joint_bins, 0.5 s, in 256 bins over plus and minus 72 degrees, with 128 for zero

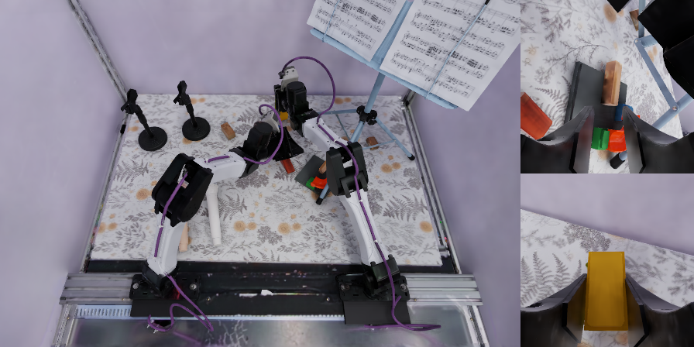R joints 21 156 132 4 4 1, 684 -52 92, 91 28 -31, 29 -96 0, 34. L joints -37 123 79 20 15 -47, 427 -97 111, 56 -73 -39, -29 -62 73, 28. Camera -172 11 989, 50 1 -87, 1 -100 -1

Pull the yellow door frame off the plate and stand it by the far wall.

128 128 127 129 128 128 0 134 128 124 145 103 177 255
